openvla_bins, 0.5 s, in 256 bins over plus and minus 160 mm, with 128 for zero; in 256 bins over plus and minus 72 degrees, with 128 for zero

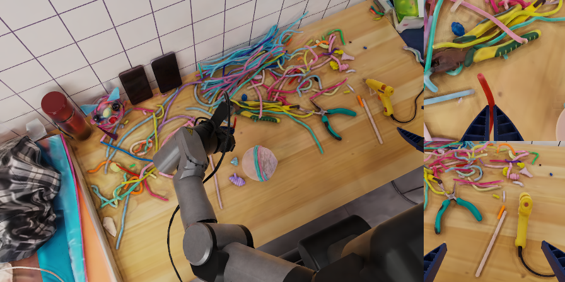R 572 -58 996, -53 -42 74, 78 -58 23, 102. L 57 -31 1082, 52 -19 83, 78 51 -36, 4. Camera 1073, 0 -31 -95

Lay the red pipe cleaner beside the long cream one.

128 128 128 128 128 128 255 146 118 127 111 104 136 0
